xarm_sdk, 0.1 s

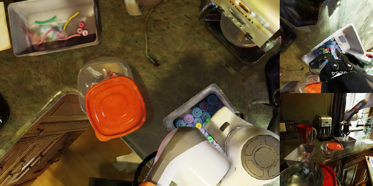R 402 -318 102, -1 0 -100, -100 -8 1, 25. Camera 468 -213 999, 5 16 -99, 6 -99 -16
arm.set_servo_cartesian([402.2, -318.2, 102.3, 179.5, 0.3, -85.3])
arm.set_gripper_position(243)

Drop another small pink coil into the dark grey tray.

arm.set_servo_cartesian([385.3, -304.0, 104.2, 179.9, 0.1, -91.1])
arm.set_gripper_position(244)
